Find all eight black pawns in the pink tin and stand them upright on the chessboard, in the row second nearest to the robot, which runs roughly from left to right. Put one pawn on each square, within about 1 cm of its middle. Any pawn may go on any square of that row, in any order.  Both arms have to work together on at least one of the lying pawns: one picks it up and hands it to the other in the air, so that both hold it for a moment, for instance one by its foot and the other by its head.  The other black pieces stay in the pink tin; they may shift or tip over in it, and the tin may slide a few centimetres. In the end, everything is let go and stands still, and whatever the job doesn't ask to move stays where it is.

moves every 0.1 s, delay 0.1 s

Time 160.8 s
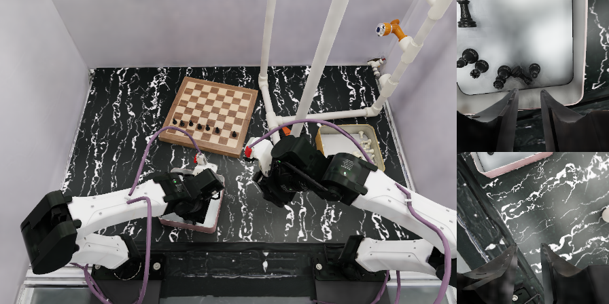C560 R523686333446578532551500586025 L478725333512592538594502466024

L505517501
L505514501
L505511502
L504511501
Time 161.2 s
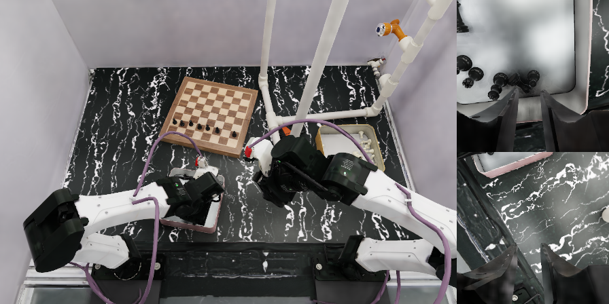C560 R523686333446578532551500586025 L478729333512592538594502466024

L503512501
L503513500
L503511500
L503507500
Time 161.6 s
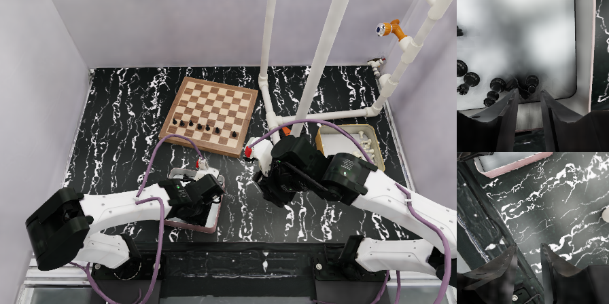C560 R523686333446578532551500586025 L479732333512592538594502465024

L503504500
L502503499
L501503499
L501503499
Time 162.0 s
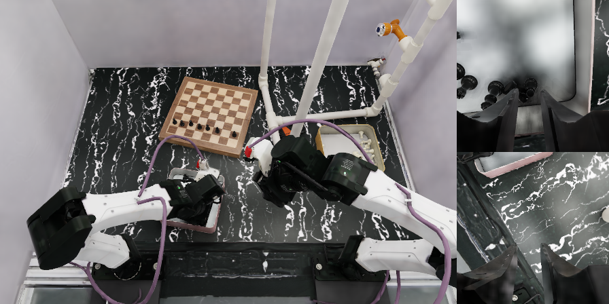C560 R523686333446578532551500586025 L479732333513591538594501465024

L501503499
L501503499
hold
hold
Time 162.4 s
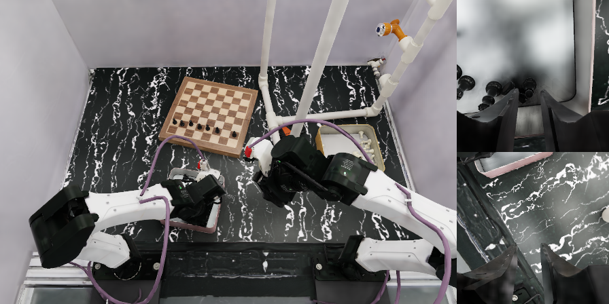C560 R523686333446578532551500586025 L479733333513592537593501464024

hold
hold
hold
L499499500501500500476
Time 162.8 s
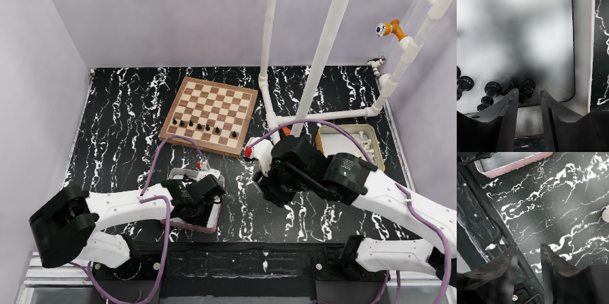C560 R523686333446578532551500586025 L479733333513592537594501465024

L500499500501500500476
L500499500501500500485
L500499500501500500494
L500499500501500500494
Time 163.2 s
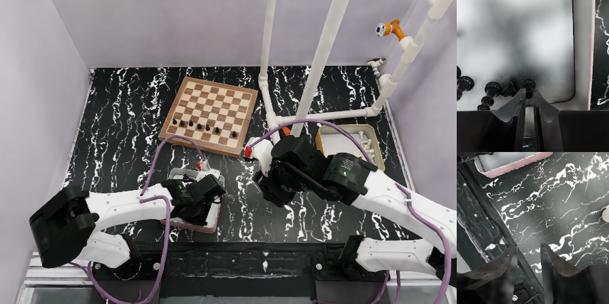C560 R523686333446578532551500586025 L479733333513592537594501465008

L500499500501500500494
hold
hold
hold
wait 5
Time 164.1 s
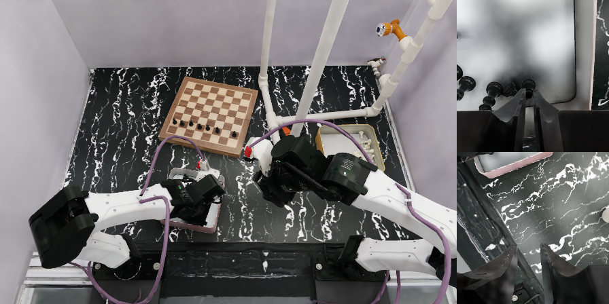C560 R523686333445577532551500586025 L479733333513592537594501465008

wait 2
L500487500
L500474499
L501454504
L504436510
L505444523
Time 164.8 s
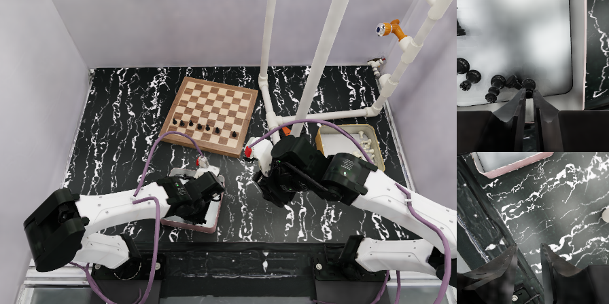C560 R523686333445577532551500586025 L481723334515591539594499465008

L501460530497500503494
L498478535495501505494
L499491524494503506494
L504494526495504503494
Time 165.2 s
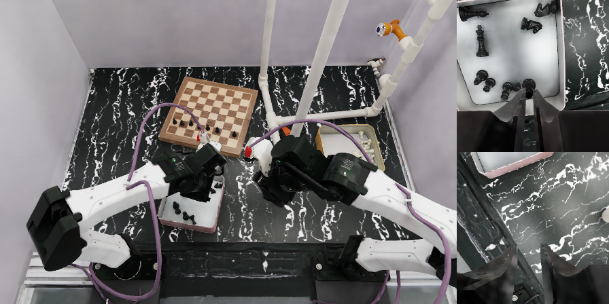C560 R523686333445577532551500586025 L482713345513591540595501468008

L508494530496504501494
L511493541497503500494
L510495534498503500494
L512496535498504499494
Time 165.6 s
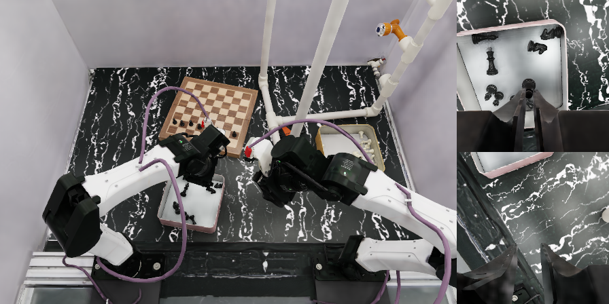C560 R523686333445577532551500586025 L484712355511592538595502468008

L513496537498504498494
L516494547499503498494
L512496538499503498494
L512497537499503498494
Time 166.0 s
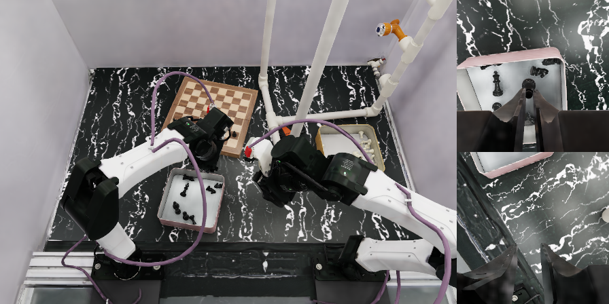C560 R523686333445577532551500586025 L487711366510592538595503468008

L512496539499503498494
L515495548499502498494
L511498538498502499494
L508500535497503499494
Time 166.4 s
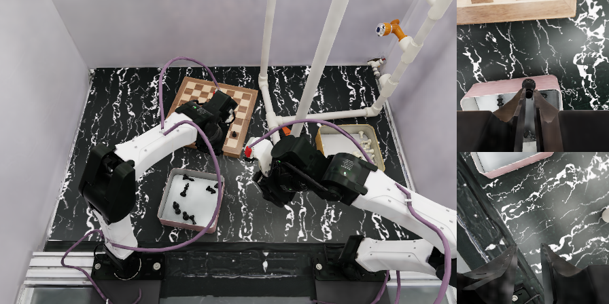C560 R523686333445577532551500586025 L491711379511591540595502468008

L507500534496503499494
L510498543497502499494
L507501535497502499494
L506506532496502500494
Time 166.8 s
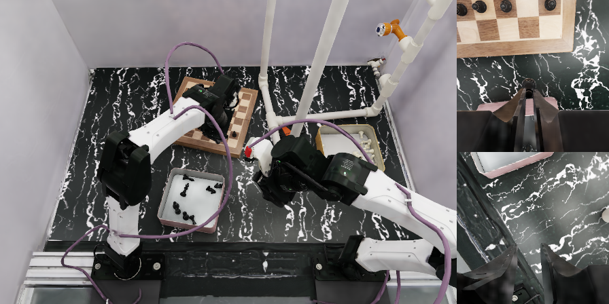C560 R523686333445577532551500586025 L494710391512591540595502468008

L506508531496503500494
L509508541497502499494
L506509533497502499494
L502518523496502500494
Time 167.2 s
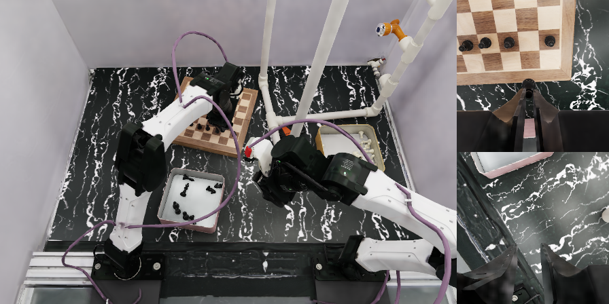C560 R523686333445577532551500586025 L498712403512591540595502467008

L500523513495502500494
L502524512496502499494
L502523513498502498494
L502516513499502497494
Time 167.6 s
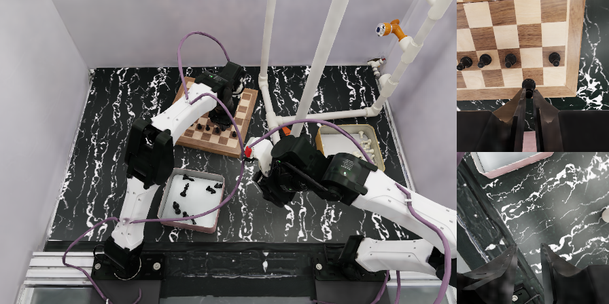C560 R523686333445577532551500586025 L497719404509593536594503467008

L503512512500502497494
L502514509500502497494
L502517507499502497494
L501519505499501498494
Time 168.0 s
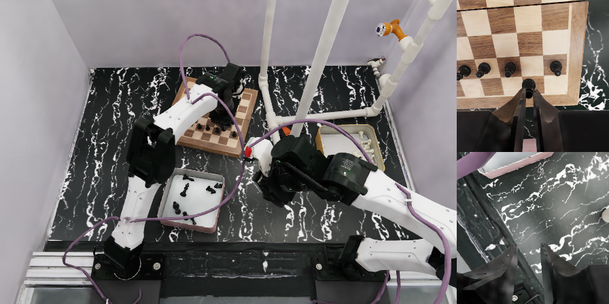C560 R523686333445577532551500586025 L498721406511592538594503466008

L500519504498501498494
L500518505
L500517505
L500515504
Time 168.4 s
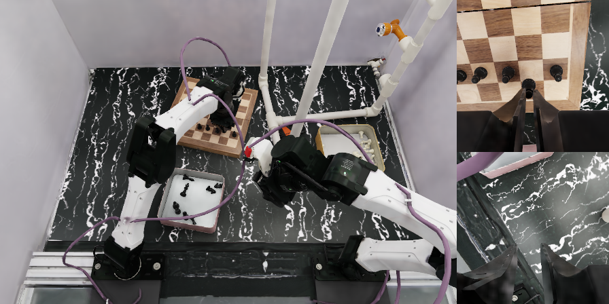C560 R523686333445577532551500586025 L498723406511592538594503466008

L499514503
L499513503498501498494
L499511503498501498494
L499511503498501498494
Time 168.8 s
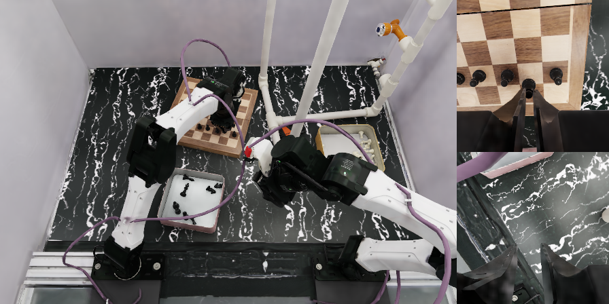C560 R523686333445577532551500586025 L498724406511592538594503466008

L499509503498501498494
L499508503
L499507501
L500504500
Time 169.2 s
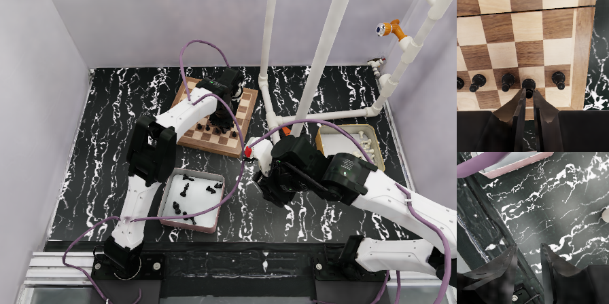C560 R523686333445577532551500586025 L498726407512592537594501466008

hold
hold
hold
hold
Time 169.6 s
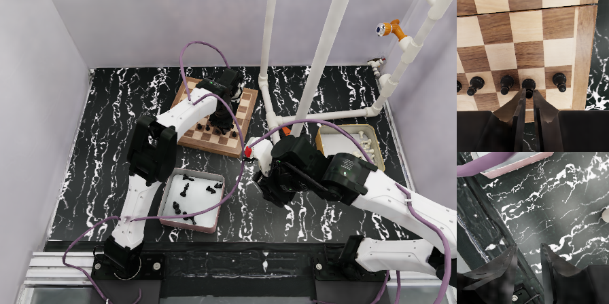C560 R523686333445577532551500586025 L498727407513592536594500465008

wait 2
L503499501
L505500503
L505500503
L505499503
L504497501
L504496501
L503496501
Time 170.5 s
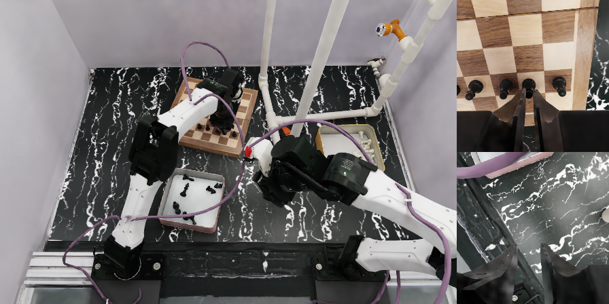C560 R523686333445577532551500586025 L498728408513592536594500465008

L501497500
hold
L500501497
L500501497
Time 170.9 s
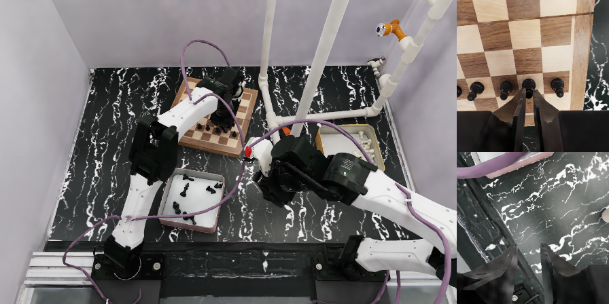C560 R523686333445577532551500586025 L499727409514592537594500465008

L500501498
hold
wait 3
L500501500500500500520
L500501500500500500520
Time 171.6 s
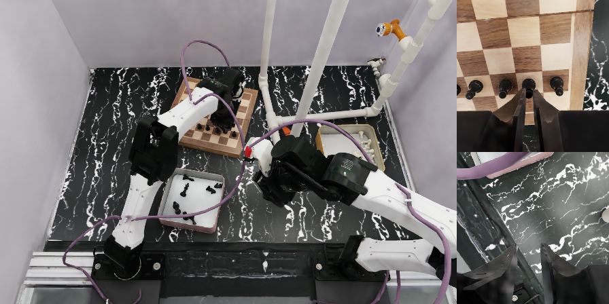C560 R523686333445577532551500586025 L499727408513592536594500466009

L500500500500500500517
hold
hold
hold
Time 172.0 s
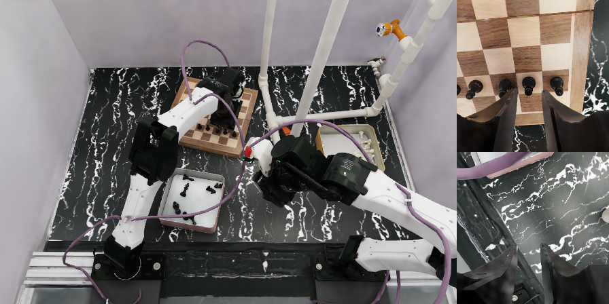C560 R523686333445577532551500586025 L499727408513592536594500466026

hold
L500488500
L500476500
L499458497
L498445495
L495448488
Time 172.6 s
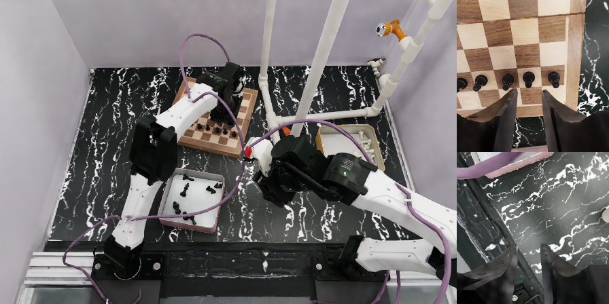C560 R523686333445577532551500586025 L499718409514591538594500466026

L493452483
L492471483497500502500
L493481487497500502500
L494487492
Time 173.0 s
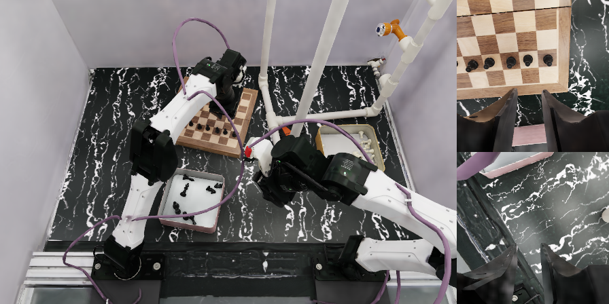C560 R523686333445577532551500586025 L499709406513592536594500465026

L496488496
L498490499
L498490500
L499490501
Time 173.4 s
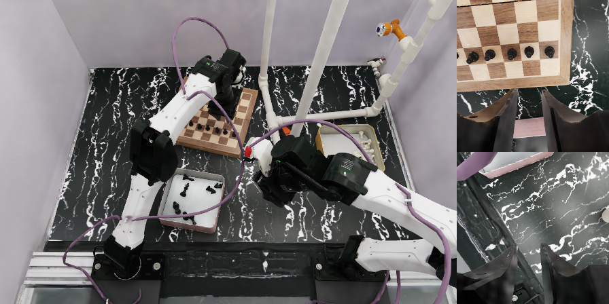C560 R523686333445577532551500586025 L498708405512593534594500465026

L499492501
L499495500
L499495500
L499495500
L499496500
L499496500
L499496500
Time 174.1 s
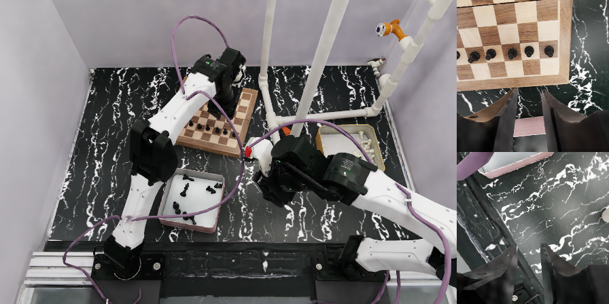C560 R523686333445577532551500586025 L498707405513593535594500465026

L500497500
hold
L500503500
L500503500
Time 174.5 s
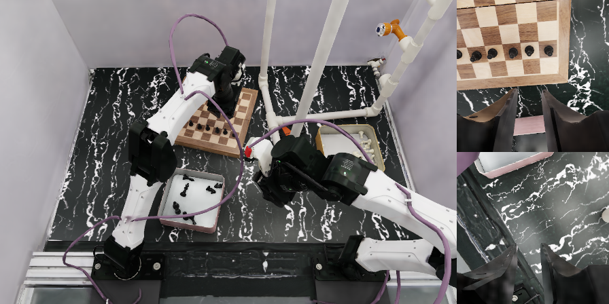C560 R523686333445577532551500586025 L498705405513592536594500465026

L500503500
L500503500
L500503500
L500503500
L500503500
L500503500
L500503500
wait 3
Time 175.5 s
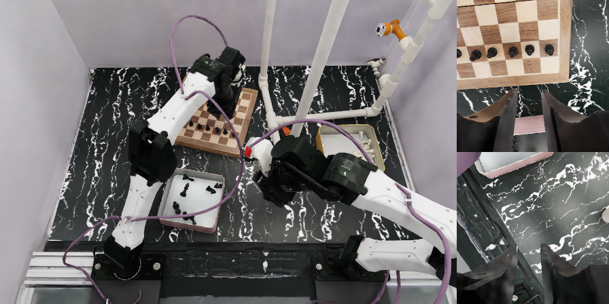C560 R523686333445577532551500586025 L498706405513593535594500465026

hold
hold
hold
hold
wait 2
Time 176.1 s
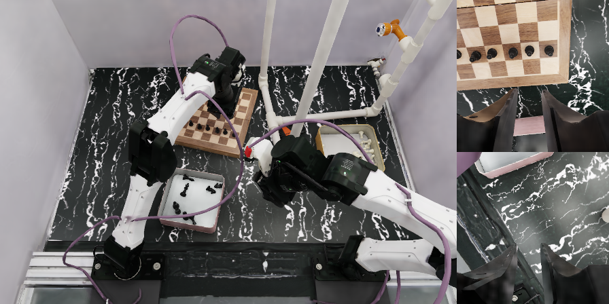C560 R523686333445577532551500586025 L498706405513592536594500465026

hold
hold
hold
hold
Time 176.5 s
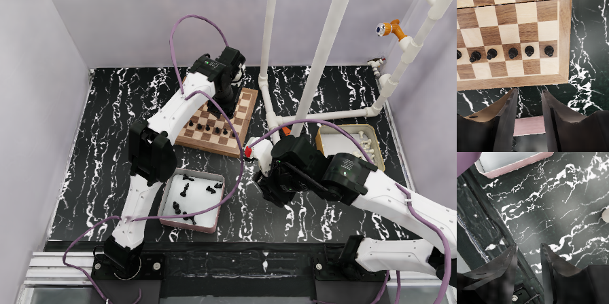C560 R523686333445577532551500586025 L498706405513592536594500465026

hold
hold
hold
hold
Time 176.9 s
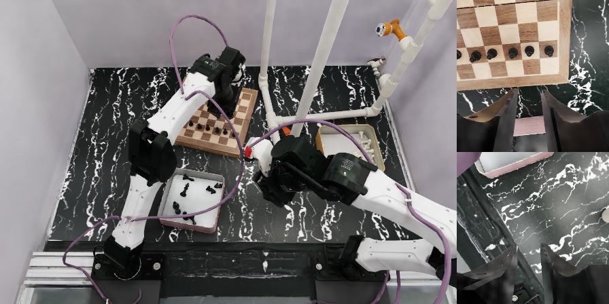C560 R523686333445577532551500586025 L498706405513592536594500465026

done
